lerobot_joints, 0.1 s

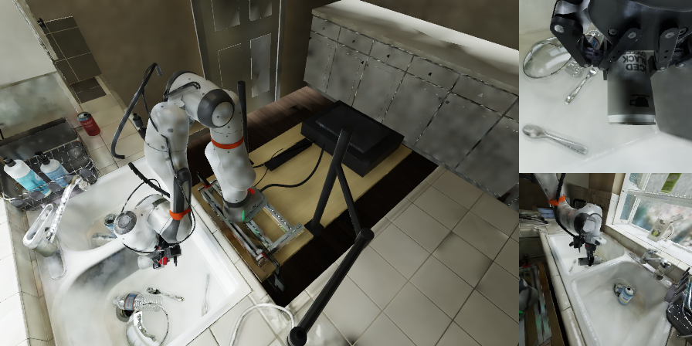R joints -1 -4 6 -157 -10 150 33, 377 28 -72, -5 -7 -100, -33 -94 8, 57. Camera 321 574 918, -41 -50 -77, -77 63 0
{"j1.pos": -1.2, "j2.pos": -4.0, "j3.pos": 6.4, "j4.pos": -157.1, "j5.pos": -10.0, "j6.pos": 150.3, "j7.pos": 33.3, "grip.pos": 66}

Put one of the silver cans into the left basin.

{"j1.pos": -0.7, "j2.pos": 14.4, "j3.pos": 3.3, "j4.pos": -153.9, "j5.pos": -25.9, "j6.pos": 163.2, "j7.pos": 54.0, "grip.pos": 65}
